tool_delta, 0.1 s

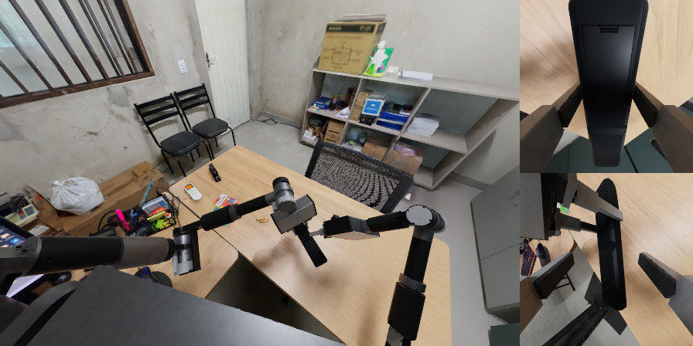R 217 580 293, -55 80 24, 83 53 16, 69. L 166 639 347, 36 93 1, 88 -34 34, 48. Base. Head 14 43. Camera 767, 0 68 73, 100 0 0

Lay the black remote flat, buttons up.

R520494505528502512499 L521499480475490509493 B500500500 E500500
